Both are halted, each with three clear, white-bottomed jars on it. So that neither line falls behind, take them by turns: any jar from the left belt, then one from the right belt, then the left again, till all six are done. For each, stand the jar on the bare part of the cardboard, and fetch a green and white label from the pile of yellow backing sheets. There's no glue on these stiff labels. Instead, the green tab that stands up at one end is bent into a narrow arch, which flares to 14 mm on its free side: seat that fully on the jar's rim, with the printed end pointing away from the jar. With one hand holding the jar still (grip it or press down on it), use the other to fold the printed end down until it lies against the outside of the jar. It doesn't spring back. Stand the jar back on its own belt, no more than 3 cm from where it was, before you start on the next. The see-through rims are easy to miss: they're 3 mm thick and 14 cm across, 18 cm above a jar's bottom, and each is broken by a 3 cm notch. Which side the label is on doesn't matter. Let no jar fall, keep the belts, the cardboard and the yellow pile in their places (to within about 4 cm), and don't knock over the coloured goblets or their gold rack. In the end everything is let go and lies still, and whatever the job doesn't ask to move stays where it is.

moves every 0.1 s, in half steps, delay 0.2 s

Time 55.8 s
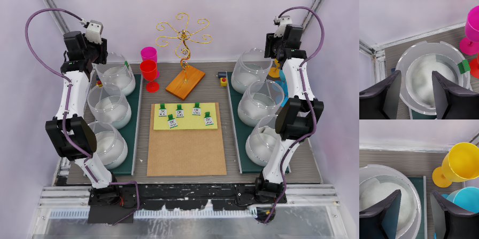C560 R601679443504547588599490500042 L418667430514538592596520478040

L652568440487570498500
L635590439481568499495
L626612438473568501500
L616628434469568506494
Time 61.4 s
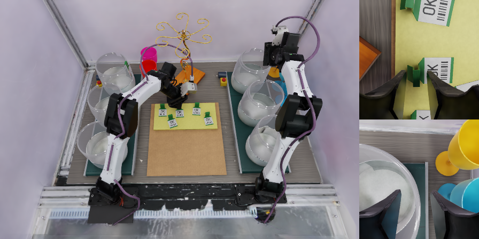C560 R603693441503556583600492502042 L498729401559580503507499400027

R499494498
R499494498
R499494498
R499494498
R499494498
R499494498500500500460 L498498501500500500473
R499494498500500500460 L498498501500500500473
R499494498500500500472 L497500499500500500483
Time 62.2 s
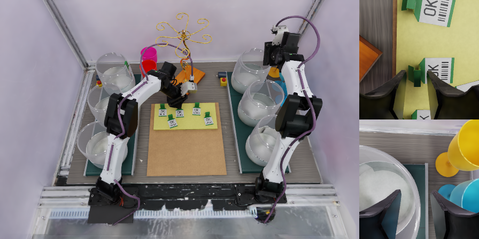C560 R603692441503556583600492502036 L498729401560580503507499400022

R499496498500500500494 L497500499500500500493
R499496498500502500494 L497500499500500500493
R499496498500502500494 L497502499500500500493
R499484494496506500494 L497484499504500500493
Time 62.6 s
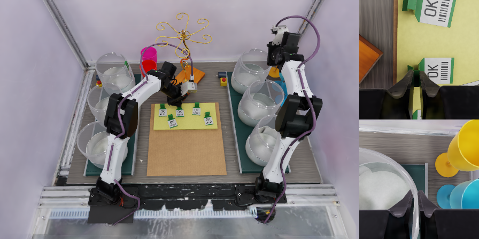C560 R603692441503556583600492502007 L498729401560580503507499400008

R500472488492510502494 L497466499506500499493
R481450490494512501494 L492458489503502489493
R462428498500510500494 L486448478499504478493
R423418513508502502494 L477438449497504470493
R386414521514492504494 L470434425494506464493
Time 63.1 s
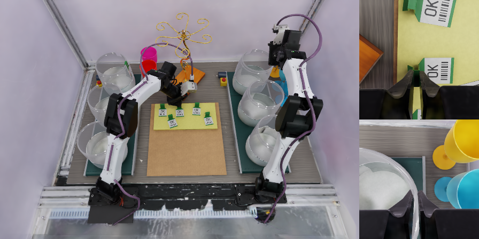C560 R604690438506560580600490499007 L498728401560580503507499400008

R359428514515482506494 L471426411497504465493
R349442503515476506494 L480418406499506469493
R350460475512468505494 L491412400502506474493
R354460450512464505494 L496412397500504479493
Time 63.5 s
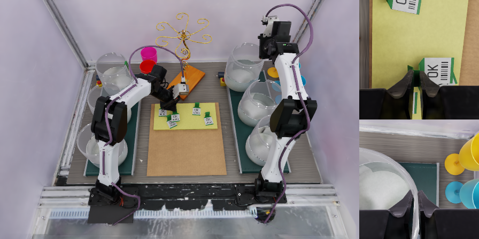C560 R588681439502559581599489506007 L492722389567574500507493400008

R360454420513456507494 L499416391499502485493
R362432407520448507494 L502418387495500491493
R365420396524442510494 L511422380491500496493
R368422388525438512494 L515426373488500500493
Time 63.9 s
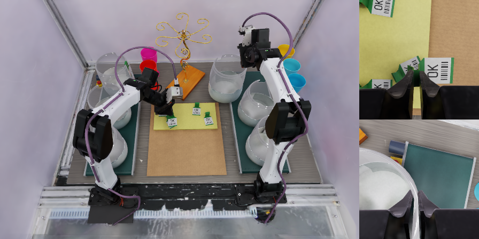C560 R567687429488565575597491524007 L489708376573569502507496400008

R370432380523434513494 L514434371485498506493
R373446373520432512494 L510442373485496510493
R378456369517430511494 L517442377484494513493
R379460368516430512494 L521440381485492515493
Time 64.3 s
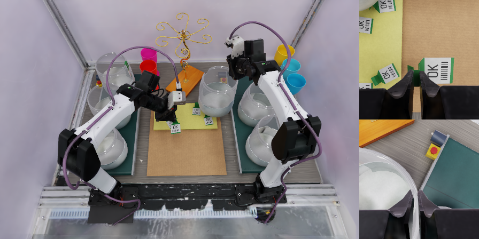C560 R550682410466563570587492549007 L494693359575566501503497400008

R386466371516428512494 L531432387489490513493
R390474371514428513494 L541418395493490513493
R399488378511430512494 L548418401496488509493
R401502383508430511494 L552422408496488509493
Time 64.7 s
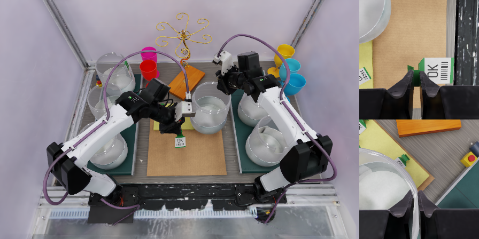C560 R535679390445559558568491573007 L499683340571570496501493400008

R412520402508434510494 L550444420496488509493
R420534416506436511494 L550460434497488511493
R433546436503444510494 L548492462497488511493
R442548452504450511494 L545514482497488511493
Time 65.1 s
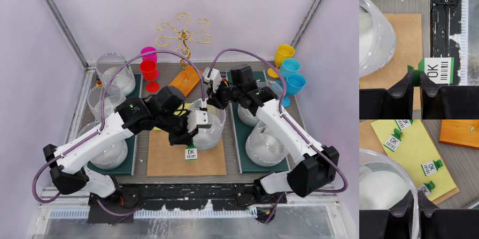C560 R523683373429558540543491590007 L509668323571570495499493400008

R449538469507460512494 L535536513499490507493
R453534480505466513494 L530544534502494504493
R460528490502474512494 L527556554504498500493
R465526494502480512494 L525572566506502499493
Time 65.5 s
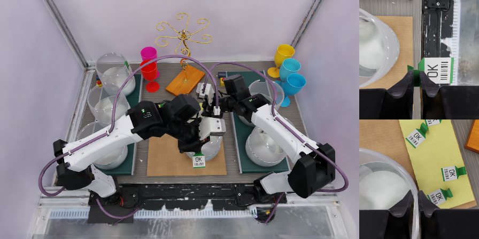C560 R518692366423559526526491596007 L514669318567574494501491400008

R471526493500486512494 L522576556506504499493
R475528488497488511494 L523566538508508498493
R475516488496488509494 L524538519508510493493
R475506491497488511494 L522518511507510492493
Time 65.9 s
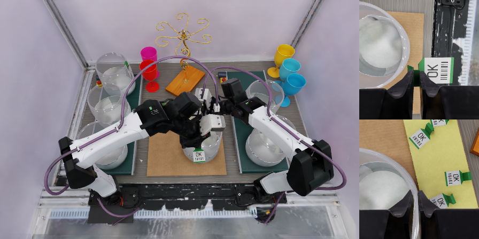C560 R517697366422558523521490597007 L515678325565576497505492400008

R477506492496490509494 L520510507505508493493
R479506491496490509494 L516510507503506494493
R479506491495490507494 L512512505502506495493
R479506491495490507494 L512514505501506497493
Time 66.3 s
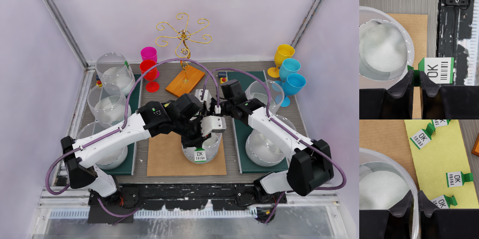C560 R517698365421557522520490597007 L516680327566575498503495400008

R481506490495492507494 L509512504
R486504492496494505494 L507506505
R489504492497496504494 L505506504
R494504494 L501506502
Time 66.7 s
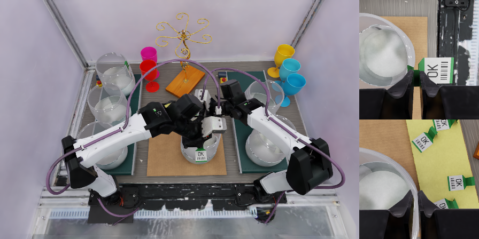C560 R515698365419556520518491598007 L517681327567574497500495400008

R497506495 L500506500
R500506496 L499504498
R501506497
R501506497
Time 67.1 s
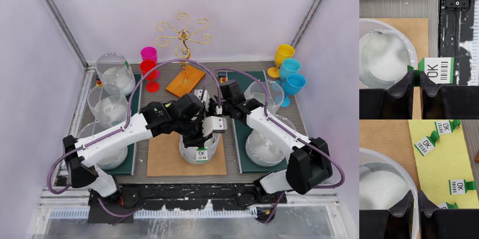C560 R514698365418554519517491598007 L518681327568574496500495400008

R501506497
R501506497
R501506497
R501504497
R501506497
R500504496
R501502497 L505508504
R500498500500500500494 L509514509497498504493
L509524509497498506493
L509532509496498509493
L508528510495498507493
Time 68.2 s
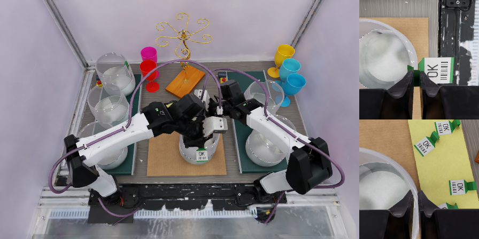C560 R514698365418554519517491598007 L518683328566575496500494400008

L506522511497498506493
L503516510
L502512508497498504493
L500510504
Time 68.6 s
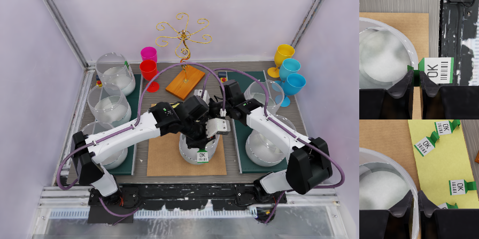C560 R514698365418554519517491598007 L520688328563578494500492400008

L499514503497498504493
L498518501
L498524501497500506493
L496522502497500506493
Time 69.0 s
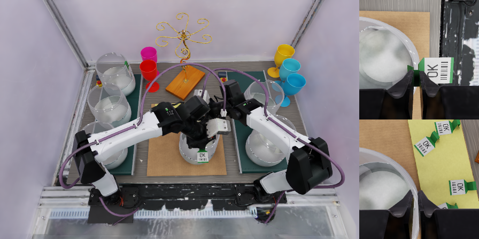C560 R514698365418554519517491598007 L520690329562578494501491400008

L498514501497500506493
L496506500
L496502500
L496502500
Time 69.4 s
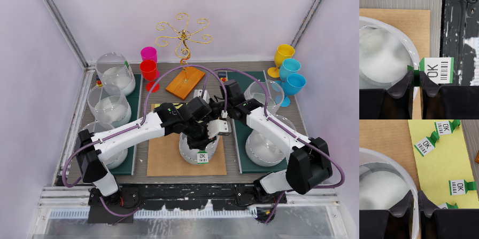C560 R514698365418554519517491598007 L520692329560579493501490400008

L496502500
L496502500
L496502500
L496502500
hold
L496500500
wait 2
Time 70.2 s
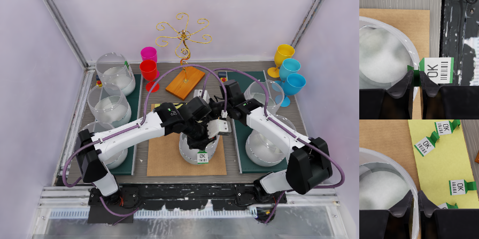C560 R514698365418554519517491598007 L520692329560579492501490401008

hold
hold
L497500499500498500540
L497500499500498500540
L498500501502498499540
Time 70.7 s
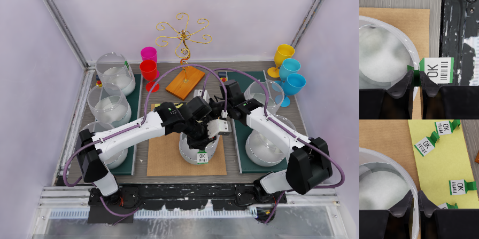C560 R514698365418554519517491598007 L520692329560580492501489401010

L505496504503498496516
L507496505504498495512
L507496505504500495507
L507496505504500495500
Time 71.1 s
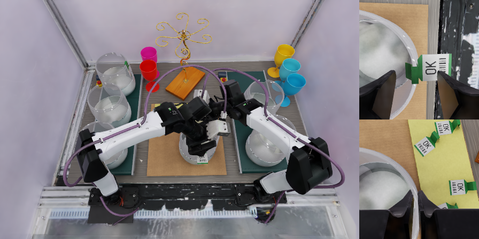C560 R514698365418554519517491598007 L519693328558581491501488401057

L508496502503500494500
L506496503
L508520493499502503500
L508542486496506509500
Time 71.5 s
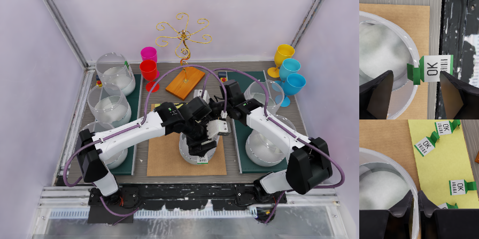C560 R514698365418554519517491598007 L519693329558581492501489401060

L507560487499504514500
L505578493504502520500
L503574501512498521500
L500562509520496519500
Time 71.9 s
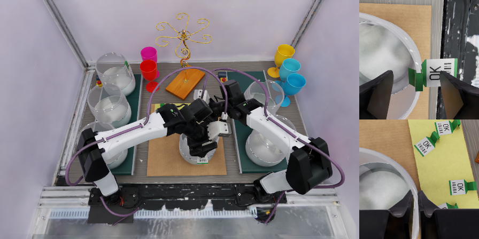C560 R514698365418554519517491598007 L520697329557582492502489401060

L497546515516494516494
L495532521510494510494
L494524519505496509495
L496522518505496509500
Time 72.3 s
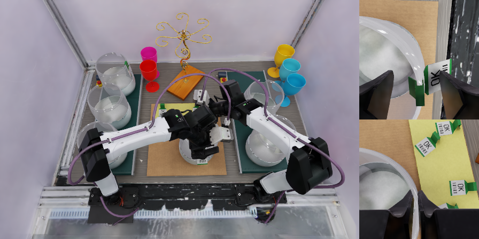C560 R514698365418554518516491598007 L521701329554584497502495400057

L495522516505496509500
L495522516505496509500
L495522516505496509500
L495522516505496509500
L495522516504496507500
L496518514504496507500
L496512509
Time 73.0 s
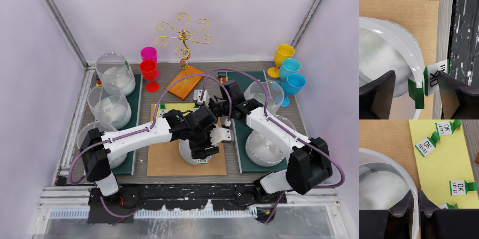C560 R514698365418554518516491598007 L521702329553585498502496400055

L496506505
L496502502
hold
hold
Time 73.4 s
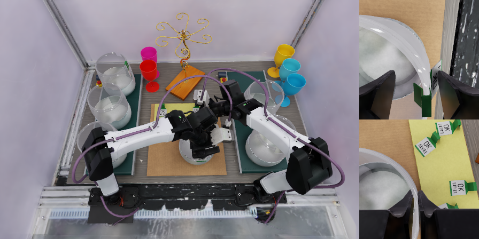C560 R514698365418554518516491598007 L521704331551586500504498400055

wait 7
L497500499500500500460
L497500499500500500460
L498496501500500500468
R499502494 L503492505502500499495
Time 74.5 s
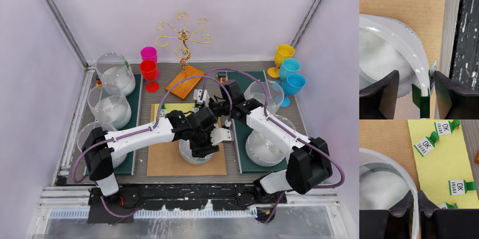C560 R514697365418554520517491598007 L520705330550586499504497400032

R501502493 L503492505
R501502493 L503492505
R501502493 L501492506
R499502494 L503492505504500498538
R499502494 L503492505504500498538
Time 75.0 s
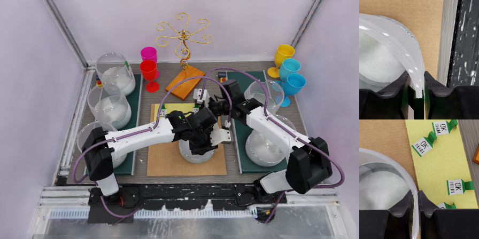C560 R514697366418554520518490598007 L520705330550587498504496400017

R499502494 L503492501501500497529
L511490483494506494500
L512490480494506494500
L513490482494506494500
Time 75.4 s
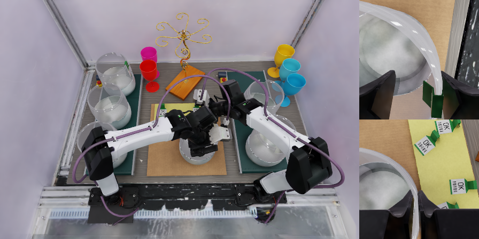C560 R514698365418555519517492598007 L519706333548588504507500400055

L511490483495506496500
L508490486495504496500
L508492489495504496500
L506494490
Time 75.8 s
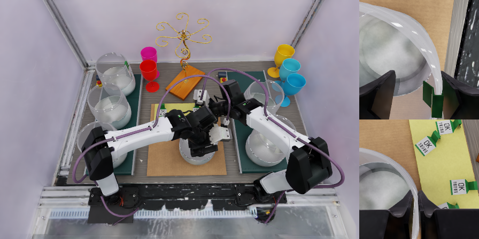C560 R514698365418554518517492598007 L519705333549587503506500400055

R500500504 L504498491
R501500506 L503498494
R501500506 L502498495
R501500506
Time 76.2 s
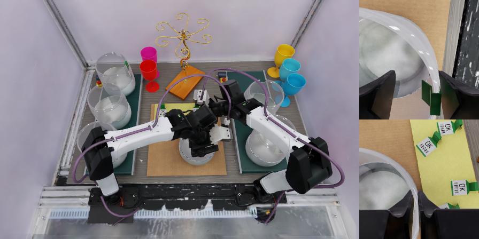C560 R514698364418554518516493598007 L520705332550587501505498400054

R500500504
R500500504
R500500504
R500500504
R500500504
R502500504
hold
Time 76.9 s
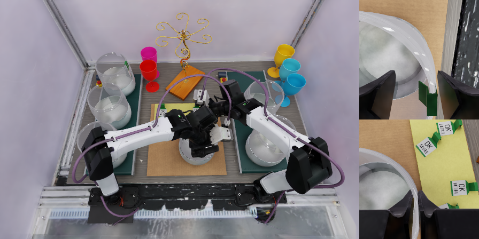C560 R514697364418554518516492598007 L520704332550586500504498400054

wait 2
R501480502 L500474496503500494500
R501456502498502496494 L500448491508502486500
R501458502 L501414493513500477500
R501460502 L500384496515500469500
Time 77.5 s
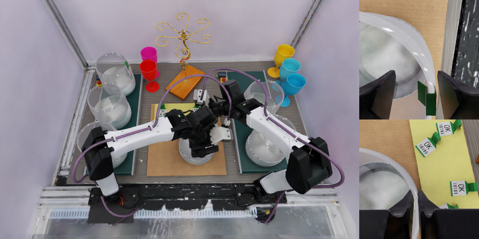C560 R514697364418554518516492598007 L520704331550586500504498400054

R500476500 L499366503512498473500
R503490496 L498366505508498482500
R503490496 L476382506502490492500
R500488500 L447406504497480499500
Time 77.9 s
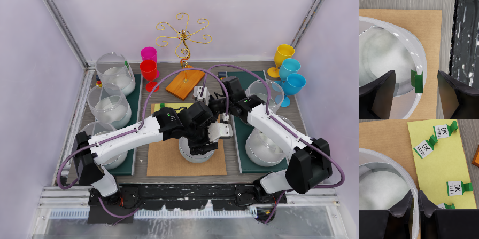C560 R514694365418554518517492598007 L521688331561579505503504400054

R508474507496512497494 L407436517496468505500
R518464513494522497494 L379442532497458504500
R530440534494534497494 L348446563504450498500
R539422550496542500494 L333452583508446493500
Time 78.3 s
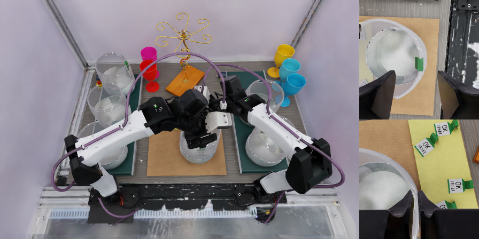C560 R514692365419556519518493598007 L516673331565576508508504400054

R551412577499550503494 L326484591510444492495
R563414602502556504494 L329522592508446498495
R577444620501562502494 L338548591505452502494
R585472629498564501494 L352548595508456498500
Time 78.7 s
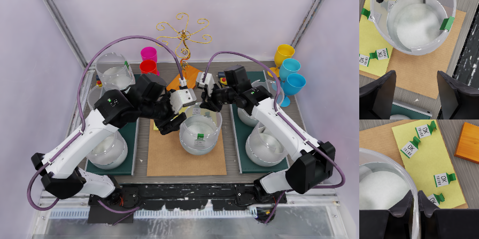C560 R518680372423555533534492594007 L491662343564570530535508407052

R594500633496566500494 L359540600513458495495
R598506638496568502494 L363532603517460493500
R604502644501570502494 L363520603522462495494
R606494647505570502494 L360514607522462495500
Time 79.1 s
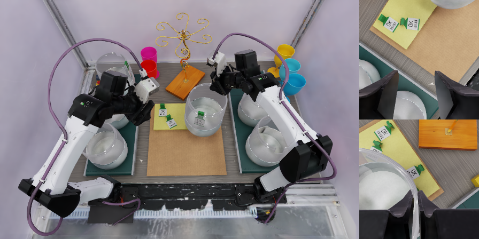C560 R530676390436557552559493580007 L464668356552570549561509422046

R610486650508570502494 L358512608524460498500
R614482650510570501494 L357510609522460499500
R619480642510568501494 L357514613522460502500
R624478635512566500494 L351520616519460501500
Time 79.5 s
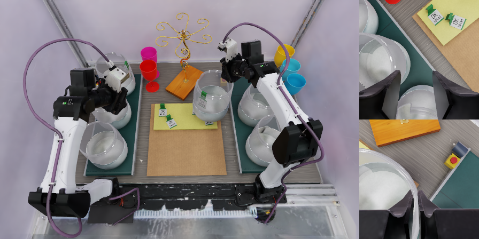C560 R544680409456561566581494559007 L440669370538564567580514442041

R628476621512564500494 L352528613520458503500
R635476608510560501494 L354530608523458504500
R640476592510556501494 L374534594523462505500
R645474580512550500494 L389540580521462505500
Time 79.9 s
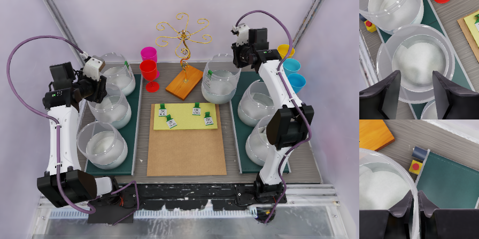C560 R560680429477560577594492534007 L418671385521559578591518462041

R648480558512544500494 L418540559515466503500
R648484542513538499494 L439538543512470500500
R642494525513530499494 L458526528509478500500
R633500518513524499494 L468520517506482499500
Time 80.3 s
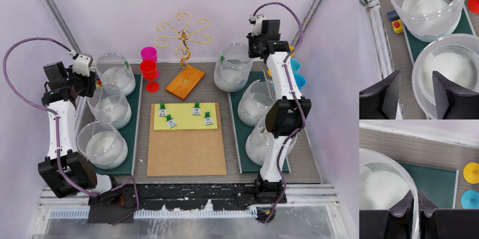C560 R580680441494559581599492513007 L405676394508554584595522477041

R607508516513516499494 L474518512504486498500
R584522516512508498494 L477522508501488497500
R546532518511500499494 L479524507499488498500
R520528519512494498494 L478526505499488498500
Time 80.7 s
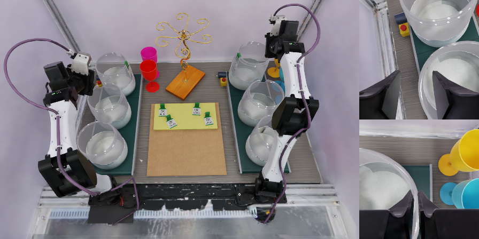C560 R599682441505558581600492500007 L403676397505551586596523481041

R503524519512494498494 L482524505497490499500
R503522514512494498494 L488516502499494498500
R503504514512496498494 L493504504
R506492511512498498494 L498496501
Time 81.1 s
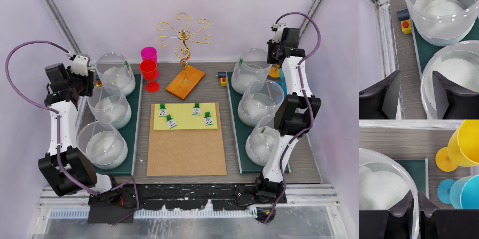C560 R603691441504561579600492501007 L401679397502552586596522485041

R506492503508498498494
R505492502508500498494
R505492502508500498494
R504492500508500498494
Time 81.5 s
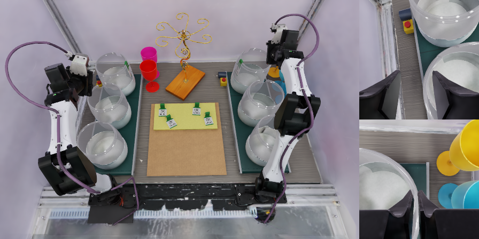C560 R602692442503558581600492501007 L400679398501551586597522486041

R505490497
R505492497
R506492499
R506492499
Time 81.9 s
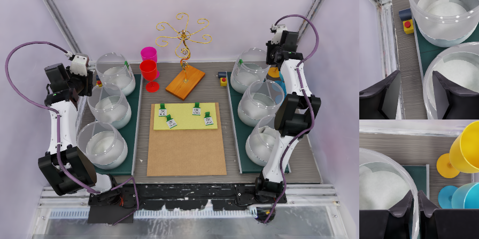C560 R602692442503556583600492502007 L400679398501551586597522486041

R506492499
R504492500
R504494500
R504494500
R504498500
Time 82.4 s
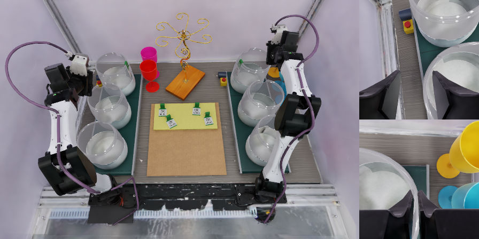C560 R602692442503556583600492502007 L400679398501551586597522486041

R504504498
R504504500499500498534
R503504501499500498534
R503504501499500498530
R502508499
R499510498
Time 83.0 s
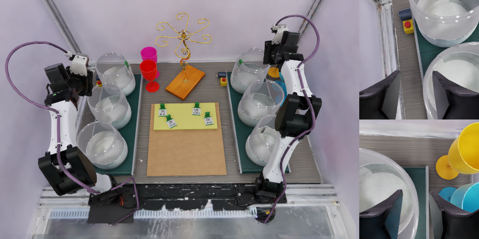C560 R603692443503555584600492501039 L400679398501551586597522486041

R500512496
R499512494493500499500
R500494496497500499500
R500476496502500499500
